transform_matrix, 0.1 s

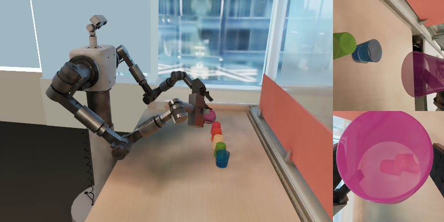R 671 -116 284, 57 70 -43, -1 -52 -85, 62. L 685 70 283, 56 -71 -42, 0 -51 86, 94. Camera 568 -1498 808, -9 93 -34, 100 10 0
right matrix: 0.820 -0.008 0.573 0.671 -0.492 -0.522 0.697 -0.116 0.293 -0.853 -0.432 0.284; gripper: 0.062
left matrix: 0.826 -0.002 0.563 0.685 0.483 -0.513 -0.710 0.070 0.291 0.859 -0.422 0.283; gripper: 0.094

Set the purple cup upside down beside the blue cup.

right matrix: 0.816 0.001 0.579 0.673 -0.489 -0.533 0.691 -0.117 0.309 -0.846 -0.434 0.288; gripper: 0.044
left matrix: 0.824 -0.009 0.566 0.687 0.480 -0.520 -0.706 0.070 0.301 0.854 -0.424 0.287
